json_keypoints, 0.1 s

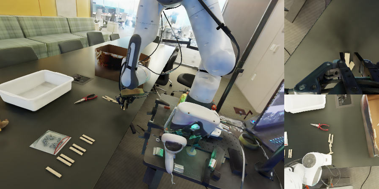R 408 -33 32, -1 0 -100, 71 70 -1, 21. Camera 89 662 599, 25 -82 -51, -91 -38 16
{"arm": {"points": [409.2, -32.9, 151.7, 393.5, -47.2, 31.8, 422.7, -18.4, 31.6]}}

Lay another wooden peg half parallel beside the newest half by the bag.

{"arm": {"points": [409.9, -33.5, 141.8, 394.9, -47.7, 21.9, 423.5, -19.5, 21.7]}}
